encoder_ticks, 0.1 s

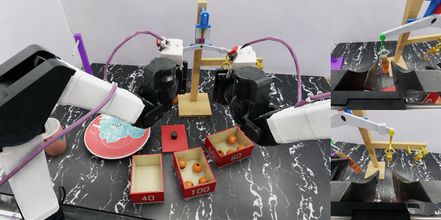R joints 36 99 49 43 25 3, 439 -71 165, 98 18 -10, 19 -98 1, 42. L joints -37 103 55 44 -35 -1, 452 86 174, 100 -3 -7, -3 -100 -1, 41. Camera -106 12 552, 72 13 -68, 16 -99 -2
2462,3177,2606,2540,2336,2078,42,1630,3220,2671,2549,1653,2041,41

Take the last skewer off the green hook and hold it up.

2462,3177,2606,2540,2336,2078,42,1589,3143,2595,2562,1613,2038,42
